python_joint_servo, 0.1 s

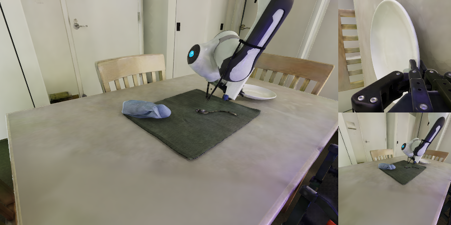R joints -7 49 2 -101 -68 114 55, 563 -244 28, -17 -83 -54, 9 53 -84, 7. Camera 190 508 322, 67 -58 -47, -64 -77 4
arm.servo_j([-0.123, 0.857, 0.037, -1.763, -1.192, 1.994, 0.953])
arm.gripper.move(0.007)

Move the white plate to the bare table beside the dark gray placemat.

arm.servo_j([-0.127, 0.860, 0.028, -1.764, -1.223, 2.027, 0.960])
arm.gripper.move(0.000)
